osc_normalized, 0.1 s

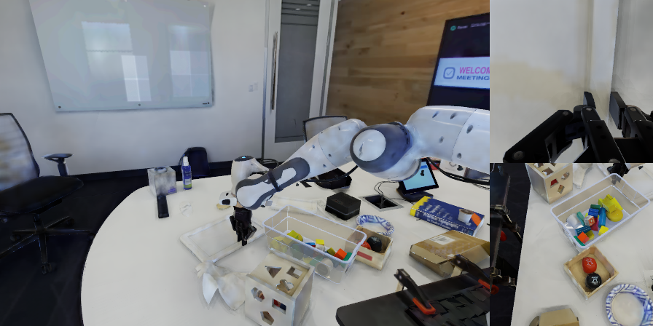R 659 364 21, 0 0 -100, -92 -39 0, 23. Camera -151 621 662, 89 -29 -35, -30 -95 1

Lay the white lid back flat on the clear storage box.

[0.011, 0.007, 0.093, 0.000, 0.000, 0.000, 1.00]
